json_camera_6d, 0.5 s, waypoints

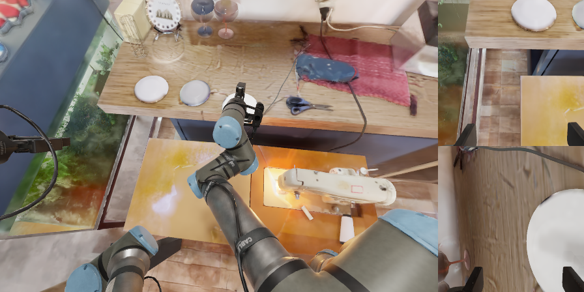R 90 -196 724, 24 -52 82, -10 82 56, 80. L -439 -14 473, 9 -12 99, 100 5 -8, 88. Camera 843, -5 -37 -93
{"right": {"position": [0.090, -0.196, 0.724], "rotation": [0.965, 0.217, -0.147, -0.100, 0.824, 0.558], "gripper": 0.080}, "left": {"position": [-0.439, -0.014, 0.473], "rotation": [0.037, -0.991, -0.128, 0.995, 0.048, -0.083], "gripper": 0.088}}

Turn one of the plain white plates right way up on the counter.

{"right": {"position": [0.064, -0.085, 0.721], "rotation": [0.965, 0.219, -0.141, -0.019, 0.601, 0.799], "gripper": 0.064}, "left": {"position": [-0.439, -0.014, 0.473], "rotation": [0.037, -0.991, -0.128, 0.995, 0.048, -0.083], "gripper": 0.088}}
